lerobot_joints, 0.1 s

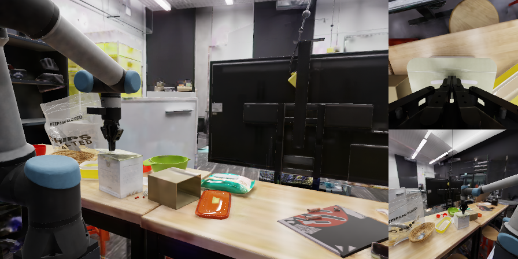R joints -175 -100 122 -112 -90 198, 372 167 196, 0 0 -100, 23 97 0, 1. Camera -403 -569 396, 89 43 -12, 43 -90 2
{"j1.pos": -174.9, "j2.pos": -100.3, "j3.pos": 122.5, "j4.pos": -112.0, "j5.pos": -90.0, "j6.pos": 198.1, "grip.pos": 1}

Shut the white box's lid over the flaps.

{"j1.pos": -174.8, "j2.pos": -100.4, "j3.pos": 123.6, "j4.pos": -113.2, "j5.pos": -90.0, "j6.pos": 198.2, "grip.pos": 0}
